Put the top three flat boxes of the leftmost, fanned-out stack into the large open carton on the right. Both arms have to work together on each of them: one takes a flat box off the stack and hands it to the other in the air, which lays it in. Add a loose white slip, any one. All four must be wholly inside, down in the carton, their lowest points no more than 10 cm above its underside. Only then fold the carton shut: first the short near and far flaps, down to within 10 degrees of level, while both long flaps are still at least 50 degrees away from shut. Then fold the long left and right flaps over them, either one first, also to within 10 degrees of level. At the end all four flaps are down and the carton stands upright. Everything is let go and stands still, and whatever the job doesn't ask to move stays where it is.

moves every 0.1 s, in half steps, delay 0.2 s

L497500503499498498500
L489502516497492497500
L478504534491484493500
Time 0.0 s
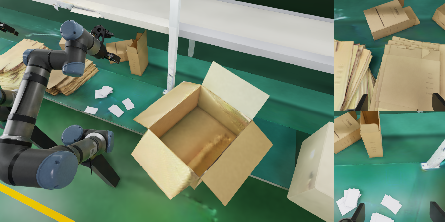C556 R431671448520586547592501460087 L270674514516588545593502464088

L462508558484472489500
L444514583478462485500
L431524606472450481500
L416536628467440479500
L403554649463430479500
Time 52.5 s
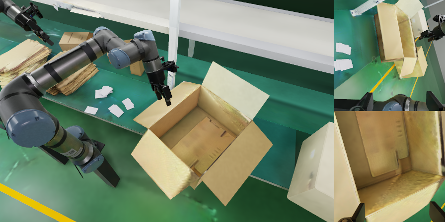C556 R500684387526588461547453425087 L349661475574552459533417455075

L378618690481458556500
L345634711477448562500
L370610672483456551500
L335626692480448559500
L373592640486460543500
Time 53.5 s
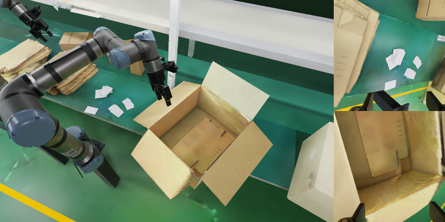C556 R500685386525588461547453425087 L310693524554581475582444496075

L371570591490462533500
L407550562492474523500
L442530538496484515500
L468516521497490508500
L484506509
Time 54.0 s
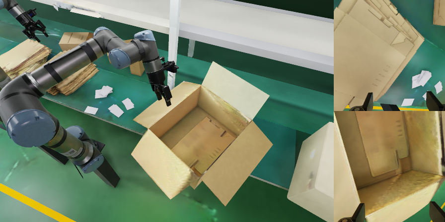C556 R500685386525588461547453425087 L292704538544588480590458515075

L491502504
L494500502
hold
hold
hold
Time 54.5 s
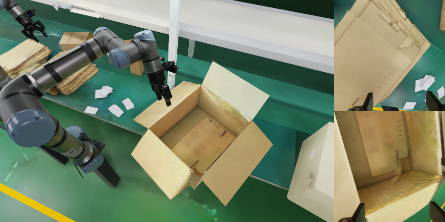C556 R500685386525588461547453425087 L290704539543588480590460517075

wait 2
L490510513499498503500
L455534548497486512500
L405572598493468525500
L347614649492446541500
L363602631492452536500
L321630656491438545500
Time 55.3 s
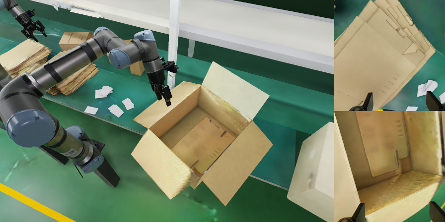C556 R500685386525588461547453425087 L283710546539590482591466525075

L363600616495452533500
L324626637494440542500
L292648649497428547500
L328622620497440538500
L312632619498434540500
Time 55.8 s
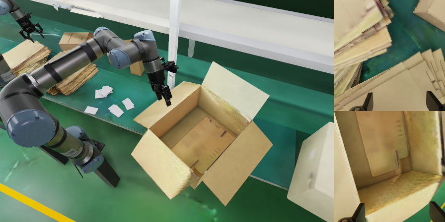C556 R500684386525588461547453425087 L255730570521597488582489556075

L324624602499438538500
L349606583501448532500
L392576558501462523500
L433548536500478515500
L464526518501488506500
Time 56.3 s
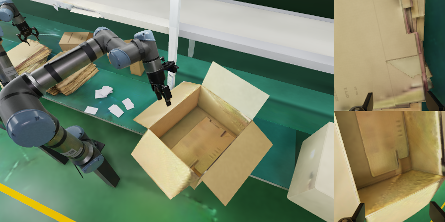C556 R500684386525588461547453425087 L233746584507599492565502576075

L482514510499494503500
L493506503
L496504502
hold
hold
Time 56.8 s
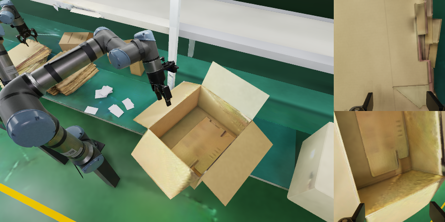C556 R500684386525588461547453425087 L228749586504600492560504580075

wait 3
L500504509500498500500
L495510519500494500500
L493516529500492500500
L492520536500488500500
L492522541500488500500
L493520538500488500500
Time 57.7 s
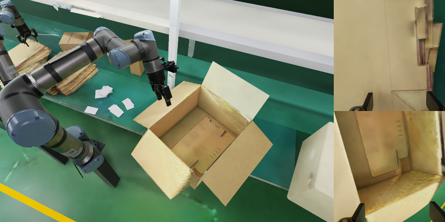C556 R500684386525588461547453425087 L227751589504600492558504581075

L495520528500492500500
L499518518
L500514511
L502510506
L501506502
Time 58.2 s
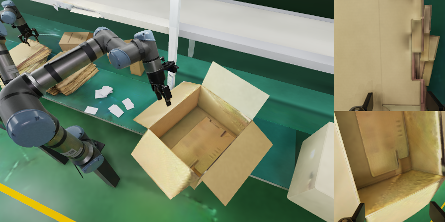C556 R500684386525588461547453425087 L226753593505600492554504584075

hold
L500502496
L499502492
L491502484
L482500477
L475500472
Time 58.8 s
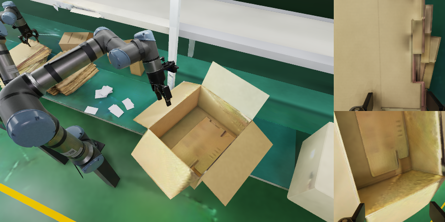C556 R500684386525588461547453425087 L226754592505600492554504584075

L470500467
L469500463
L469500463
L473500468
L473500468
